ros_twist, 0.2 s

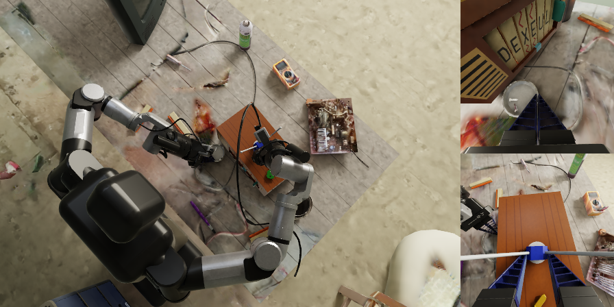R 513 -105 187, 15 60 -78, 97 -23 1, 42. L 364 8 36, 37 -64 -68, -87 -48 -2, 4. Camera 210 -256 1451, 15 16 -97, 70 -71 -1

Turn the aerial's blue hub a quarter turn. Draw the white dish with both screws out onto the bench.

right_twist: {linear: {x: -0.001, y: 0.002, z: 0.000}, angular: {x: -0.02, y: 0.01, z: 0.43}}
right_gripper: {position: 0.000}
left_twist: {linear: {x: 0.024, y: 0.172, z: -0.012}, angular: {x: 0.14, y: 0.05, z: 0.10}}
left_gripper: {position: 0.000}
